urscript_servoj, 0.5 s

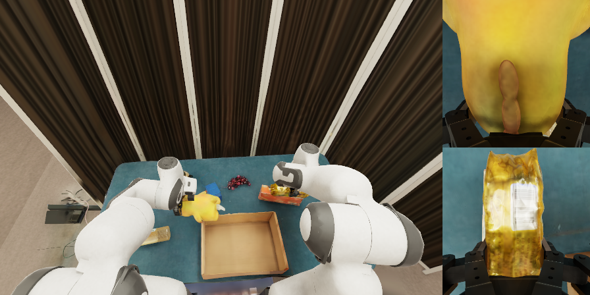R joints 8 -1 -18 -142 -1 142 41, 468 -334 158, 1 -1 -100, -100 9 -1, 47. L joints -5 -23 -2 -158 0 135 38, 365 209 195, -1 1 -100, -100 -1 1, 71. Camera -75 12 1107, 66 1 -75, 0 -100 -1
servoj([0.1368, -0.0113, -0.3116, -2.4789, -0.0195, 2.4846, 0.7150]) # right
rq_move(115) # right
servoj([-0.0863, -0.3953, -0.0374, -2.7641, 0.0021, 2.3598, 0.6585]) # left
rq_move(41) # left

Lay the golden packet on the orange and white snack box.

servoj([0.1593, 0.1475, -0.2758, -2.3898, 0.0595, 2.5307, 0.7924]) # right
rq_move(116) # right
servoj([-0.1969, -0.5108, -0.1414, -2.8466, -0.0929, 2.3393, 0.5177]) # left
rq_move(159) # left
